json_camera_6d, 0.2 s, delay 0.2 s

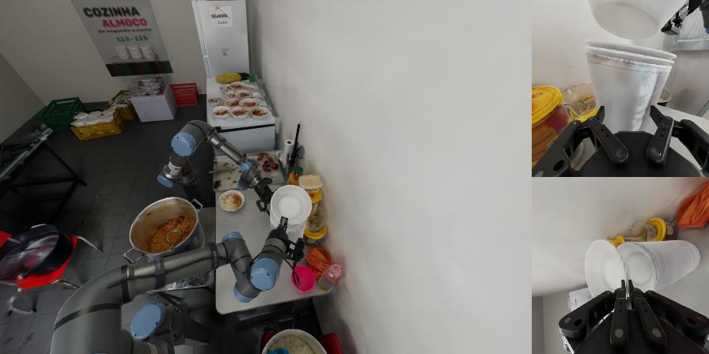R 80 189 831, 28 -29 91, -18 92 35, 7. L 63 182 1040, 56 78 -28, -80 43 -41, 87. Camera 1149, 0 -68 -73
{"right": {"position": [0.080, 0.189, 0.831], "rotation": [0.942, 0.263, -0.209, -0.180, 0.920, 0.347], "gripper": 0.007}, "left": {"position": [0.063, 0.182, 1.040], "rotation": [0.195, -0.457, -0.868, -0.804, 0.433, -0.408], "gripper": 0.087}}

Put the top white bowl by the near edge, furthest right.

{"right": {"position": [0.060, 0.201, 0.820], "rotation": [0.944, 0.252, -0.212, -0.173, 0.927, 0.332], "gripper": 0.008}, "left": {"position": [0.063, 0.182, 1.040], "rotation": [0.194, -0.457, -0.868, -0.804, 0.433, -0.408], "gripper": 0.087}}
